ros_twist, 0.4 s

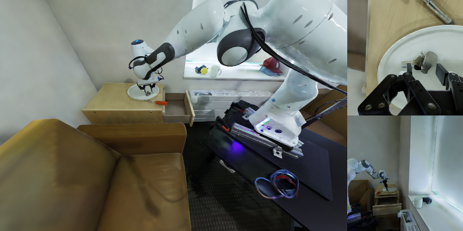R 734 286 239, 16 -14 -98, 42 90 -7, 44. Camera 105 628 682, 48 -50 -72, -69 -73 5

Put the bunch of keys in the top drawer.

twist: {linear: {x: 0.005, y: -0.004, z: -0.025}, angular: {x: 0.00, y: 0.00, z: 0.00}}
gripper: {position: 0.040}
